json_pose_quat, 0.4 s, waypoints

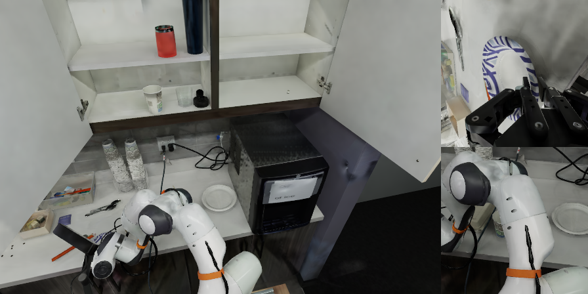R 436 551 20, 67 25 -70, -66 -24 -71, 18. Camera -355 110 1235, 78 -16 -60, -21 -98 0
{"arm": {"position": [0.436, 0.551, 0.020], "rotation": [0.318, -0.755, 0.529, -0.221], "gripper": 0.018}}

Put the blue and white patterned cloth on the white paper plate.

{"arm": {"position": [0.433, 0.551, 0.015], "rotation": [0.314, -0.755, 0.532, -0.221], "gripper": 0.013}}
